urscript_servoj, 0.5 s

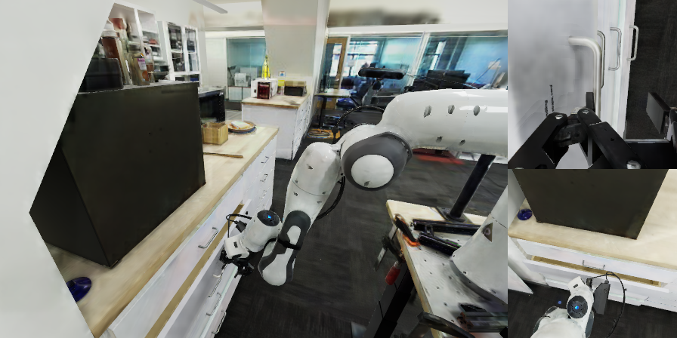R joints -4 91 0 -75 -5 192 -87, 668 -28 -266, 41 0 -91, -91 2 -41, 55. Camera 420 471 469, 27 -85 -45, -95 -32 3
servoj([-0.0640, 1.5879, 0.0008, -1.3115, -0.0939, 3.3518, -1.5170])
rq_move(95)

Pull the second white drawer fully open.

servoj([-0.2074, 1.4652, 0.0866, -1.6463, -0.2000, 3.4545, -1.5534])
